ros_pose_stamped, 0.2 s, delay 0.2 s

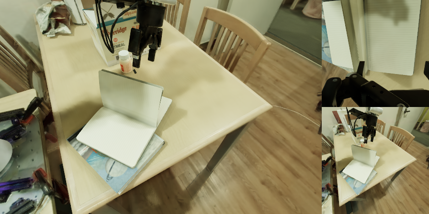R 528 -23 180, -32 -20 -92, 77 51 -38, 89. Camera 358 -422 508, 31 54 -78, 87 -50 0
pose: {position: {x: 0.5284, y: -0.0226, z: 0.1802}, orientation: {x: -0.466, y: -0.863, z: 0.168, w: 0.097}}
gripper: {position: 0.0889}

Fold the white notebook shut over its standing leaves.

pose: {position: {x: 0.5438, y: -0.0165, z: 0.1185}, orientation: {x: -0.451, y: -0.857, z: 0.224, w: 0.106}}
gripper: {position: 0.0890}
